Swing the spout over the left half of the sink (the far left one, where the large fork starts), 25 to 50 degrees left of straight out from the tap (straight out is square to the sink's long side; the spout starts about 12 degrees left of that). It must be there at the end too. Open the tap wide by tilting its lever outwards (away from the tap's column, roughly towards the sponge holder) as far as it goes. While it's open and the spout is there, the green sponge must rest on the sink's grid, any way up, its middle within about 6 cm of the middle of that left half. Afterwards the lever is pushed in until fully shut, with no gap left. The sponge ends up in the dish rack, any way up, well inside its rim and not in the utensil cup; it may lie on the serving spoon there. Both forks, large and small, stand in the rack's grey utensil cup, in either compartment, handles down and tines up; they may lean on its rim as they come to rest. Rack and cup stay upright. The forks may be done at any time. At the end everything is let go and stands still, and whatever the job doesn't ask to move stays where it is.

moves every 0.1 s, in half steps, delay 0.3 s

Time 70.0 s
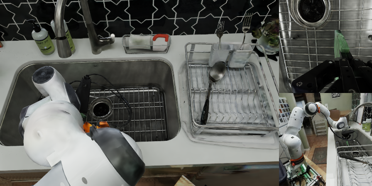C558 R423716363500599514497514401005e476594265

R454526529
R470532524
R482534521
R489530517
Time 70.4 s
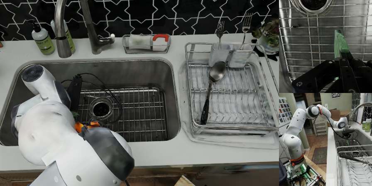C558 R414718365500599514497514401005e472600267

R491524515
R493520516
R495518516
R495518516
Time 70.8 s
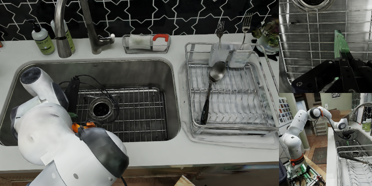C558 R412723366501599513497513401005e470604269

R497518516
R497514516
R497508516
R497504516
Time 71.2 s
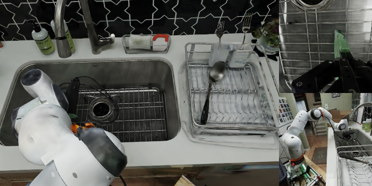C558 R412726366502599513497513401005e469606270

R497504516
R497504516
R497504516
R497504514500502502540
R497504512500500502540
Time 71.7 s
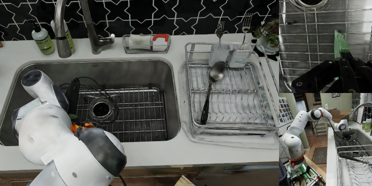C558 R412726366501599512496512401005e469607270

R499504510500500500540
R502504504500498500531
R502500502500498498523
R502496500500498500515
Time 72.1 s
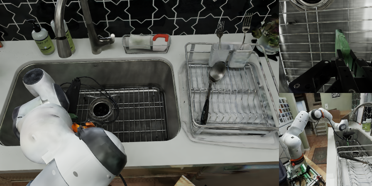C558 R411727368500599512494512401023e469608271

R502494498500498500506
R504494498
R504496496
R504496496
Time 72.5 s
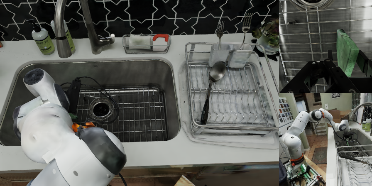C558 R411727368500599513494513401046e469609271

R502496496
R502496494
R502496494
R502496494
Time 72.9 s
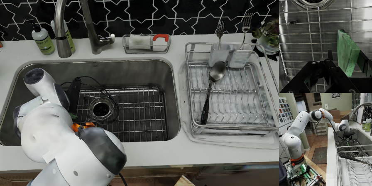C558 R411727368500599513495513401046e469608271

R502496494
R502496494
R502498494
R502498494
R502500494
R502500494
R502500496
hold
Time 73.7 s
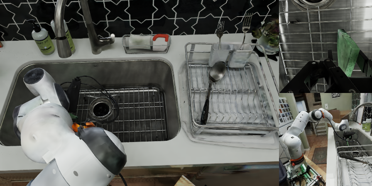C558 R411727368500599513495513401046e469608271

hold
hold
hold
R500500506
